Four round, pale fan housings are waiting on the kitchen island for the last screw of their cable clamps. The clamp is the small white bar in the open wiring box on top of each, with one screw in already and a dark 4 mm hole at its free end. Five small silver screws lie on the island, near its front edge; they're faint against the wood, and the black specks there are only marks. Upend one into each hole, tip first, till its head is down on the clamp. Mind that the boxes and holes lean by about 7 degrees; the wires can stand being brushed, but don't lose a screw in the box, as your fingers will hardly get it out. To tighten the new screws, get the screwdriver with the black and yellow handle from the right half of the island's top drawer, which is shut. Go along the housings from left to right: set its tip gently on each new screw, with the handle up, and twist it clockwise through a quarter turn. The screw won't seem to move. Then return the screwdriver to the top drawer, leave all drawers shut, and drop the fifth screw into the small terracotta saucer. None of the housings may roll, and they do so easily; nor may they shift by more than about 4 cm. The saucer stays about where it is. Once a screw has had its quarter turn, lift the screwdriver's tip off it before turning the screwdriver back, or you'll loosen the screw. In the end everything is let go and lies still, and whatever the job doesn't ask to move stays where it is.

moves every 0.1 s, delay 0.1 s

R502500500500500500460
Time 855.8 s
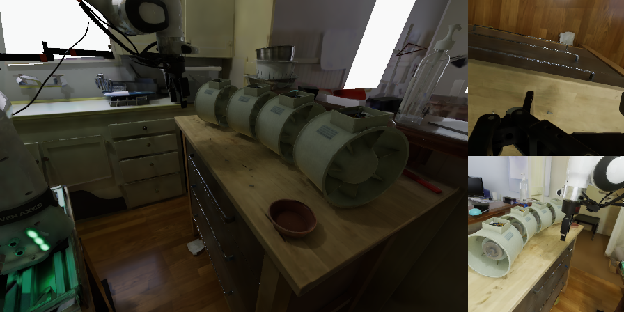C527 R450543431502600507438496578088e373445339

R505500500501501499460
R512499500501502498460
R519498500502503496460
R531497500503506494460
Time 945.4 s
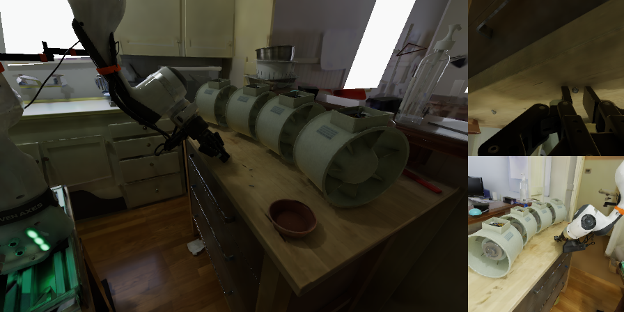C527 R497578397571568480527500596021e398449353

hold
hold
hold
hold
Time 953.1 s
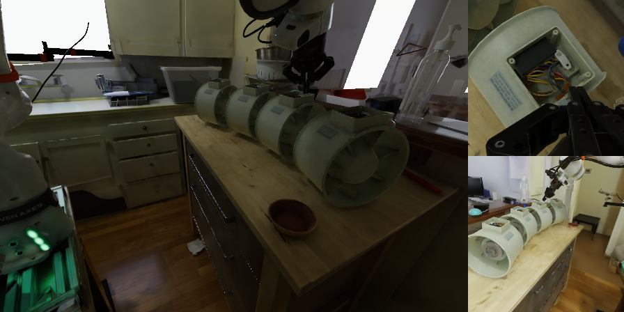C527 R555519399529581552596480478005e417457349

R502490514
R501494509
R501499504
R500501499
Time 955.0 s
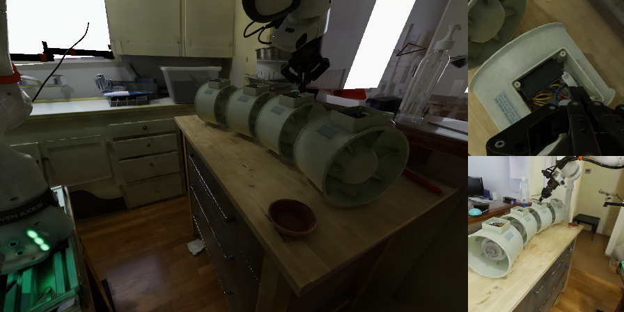C527 R555520407526581553596482480005e420458351

R506502502501502497496
R506501502501502497496
R505501502501502497496
R503502503
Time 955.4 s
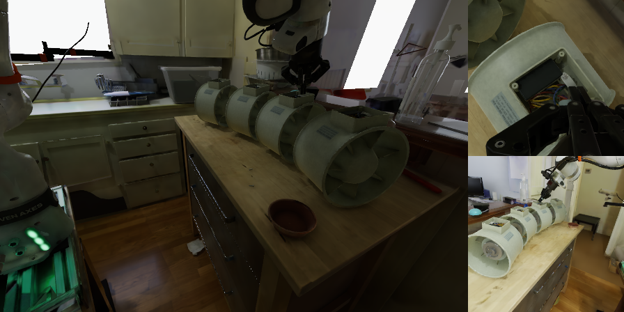C527 R556521407527580553596481479005e420459351

R501503503
R500502502
hold
hold
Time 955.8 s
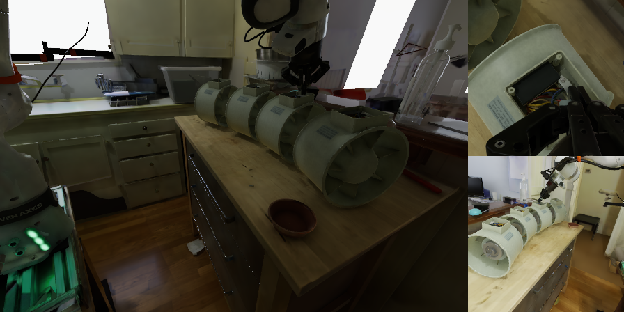C527 R556521408529580553595480478005e420459351

hold
hold
hold
hold
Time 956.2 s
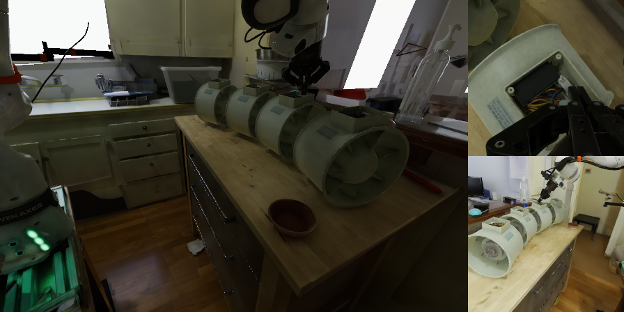C527 R556521408529580553595480477005e420459351

hold
hold
hold
hold
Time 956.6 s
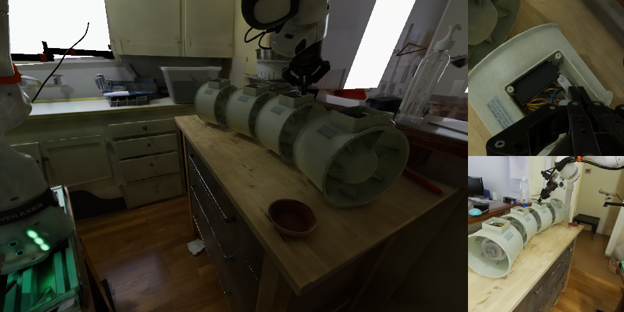C527 R557521408529580553595480478005e420459351

hold
R499500500
R499501500
R499502500
R499503500
R499503500
R499503501
R499503501
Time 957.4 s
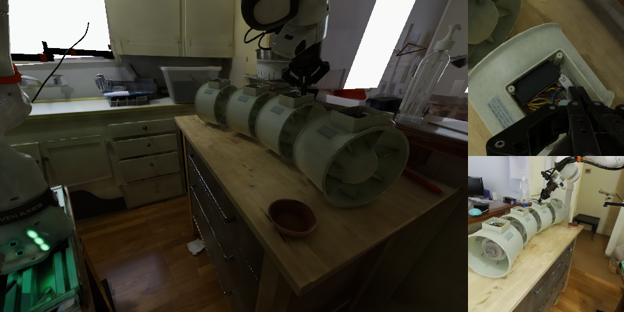C527 R556522408529580553596480478005e420459352

R499502501
R499502501
R499503500
R499503500
R499503500
R498504500
R498504500
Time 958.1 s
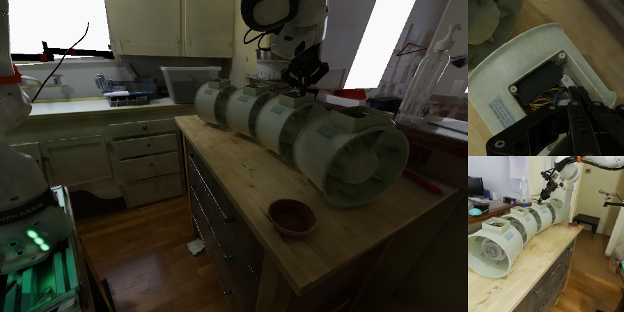C527 R556522408528580553596480478005e420459352

R498503501
hold
R498501501500500502496
R498501501501500503496
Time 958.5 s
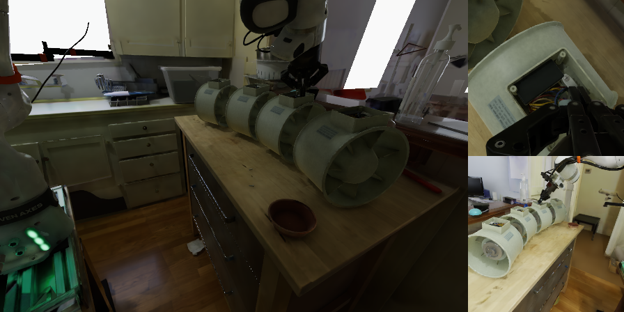C527 R556523408529580553596480478005e420459352

R499501500502500506496
R499501500503499509496
R500501500504499514496
R503500501505499516496
R507500502506499517496
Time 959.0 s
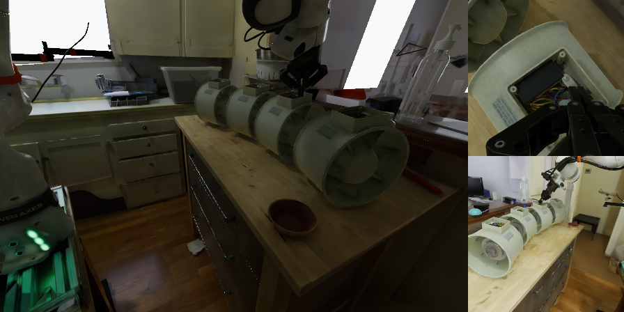C527 R554523407523580555597487479005e421460351

R510501503506499516496
R511501503505499512496
R511501504503500508496
R510500503501500506496
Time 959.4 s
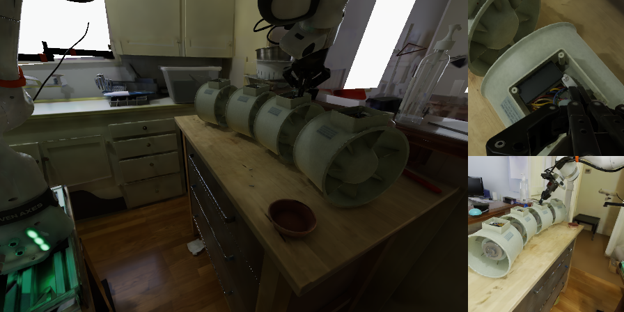C527 R554523407512580559598500480005e427463351

R507500503501501504496
R506500502501501504496
R505500501501501504496
R505500501500500503496
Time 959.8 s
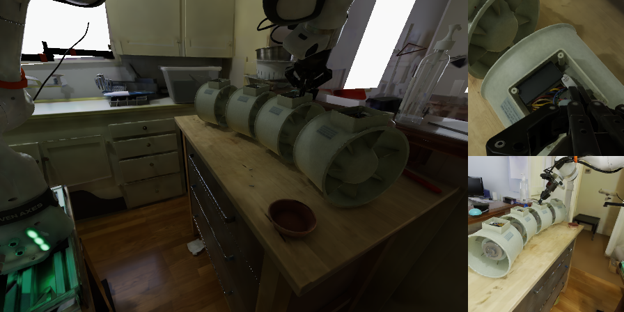C527 R555523408511579560598502479005e429465351

R504500501
R504500500
hold
hold
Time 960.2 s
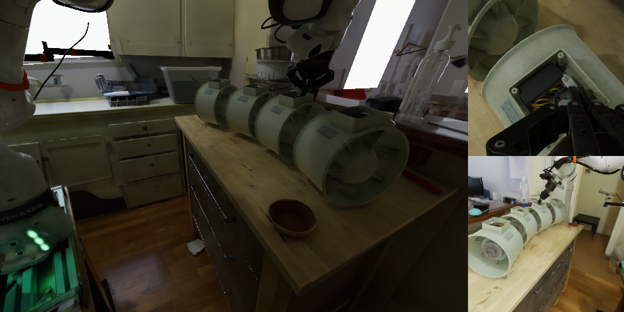C527 R556523408509579561598505479005e431467351

hold
R499499499
R499499499
hold
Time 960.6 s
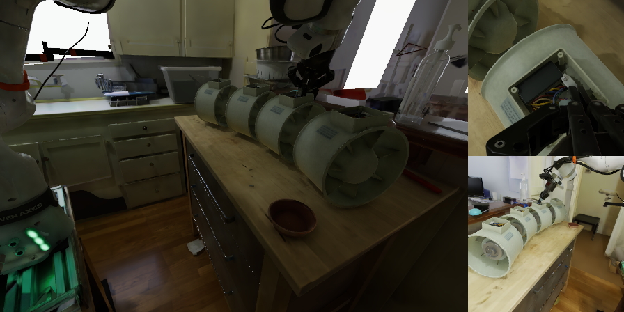C527 R556523408509579560598505480005e431468351

hold
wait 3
R499499499500500500514
R499499499500500500506
R499499499500500500505
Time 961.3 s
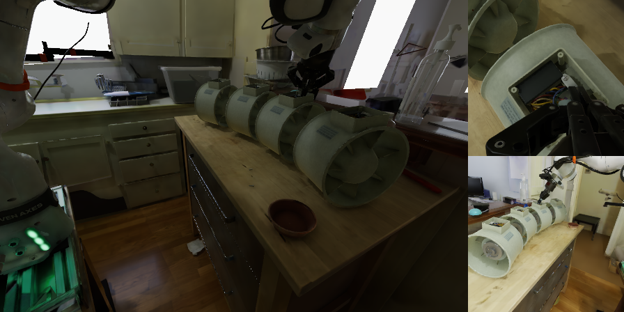C527 R556523408509580560598505480009e431468351

hold
hold
hold
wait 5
R498498500
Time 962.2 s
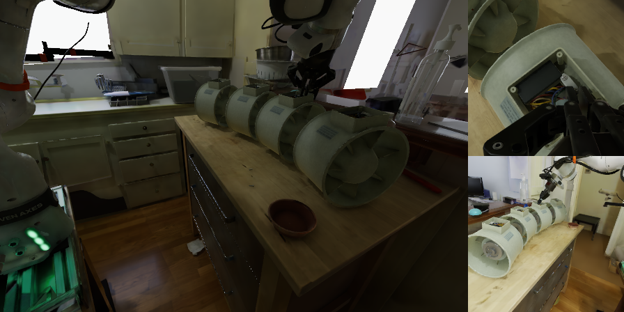C527 R556523408509580560598504480010e431468351

R498497500
R498494499
R498491498
R499488493
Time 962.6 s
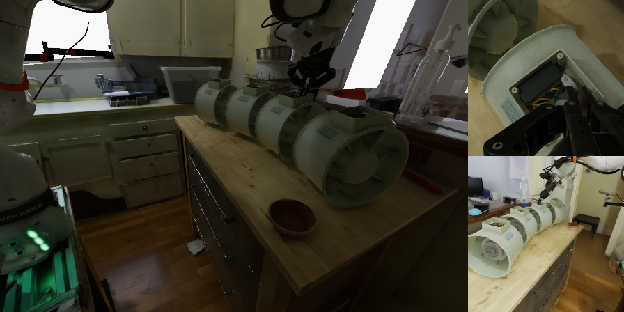C527 R556522408509580560598504480010e431467351

R500487488
R502488486
R503490487
R503494492
